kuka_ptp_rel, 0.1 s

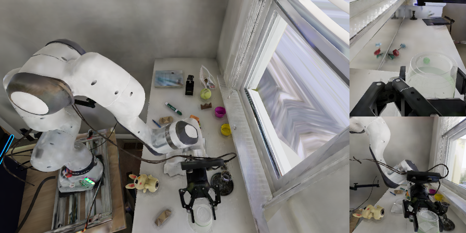R joints -17 10 -4 -130 -88 108 -41, 429 -407 80, -19 -95 -25, -98 19 1, 66. Camera 311 -471 720, 19 60 -77, 95 -31 0

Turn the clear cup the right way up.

PTP_REL {A1 0.31, A2 0.01, A3 -0.28, A4 -0.04, A5 0.04, A6 0.00, A7 0.05}
